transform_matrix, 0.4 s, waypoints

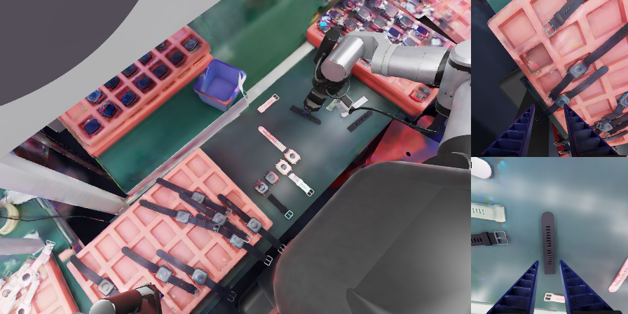R 330 -473 43, 1 0 -100, -20 98 0, 32. L 207 249 167, 0 0 -100, 87 -49 -1, 44. Camera 176 39 862, 24 -23 -94, -70 -71 0
right matrix: -0.979 -0.204 0.008 0.330 -0.204 0.979 -0.001 -0.473 -0.007 -0.003 -1.000 0.043; gripper: 0.032
left matrix: 0.485 0.874 -0.005 0.207 0.874 -0.485 0.004 0.249 0.001 -0.006 -1.000 0.167; gripper: 0.044

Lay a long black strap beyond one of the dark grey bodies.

right matrix: -0.977 -0.212 -0.002 0.326 -0.212 0.977 -0.001 -0.474 0.002 0.000 -1.000 0.012; gripper: 0.033
left matrix: 0.485 0.875 -0.004 0.207 0.875 -0.485 0.003 0.249 0.000 -0.005 -1.000 0.167
